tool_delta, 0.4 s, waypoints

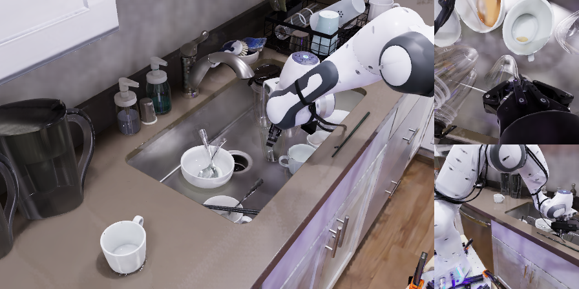R 165 869 1112, -16 96 22, -31 16 -94, 8. Camera 768, 0 62 78, 100 0 0

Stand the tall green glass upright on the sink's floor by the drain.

R498498499500499500492
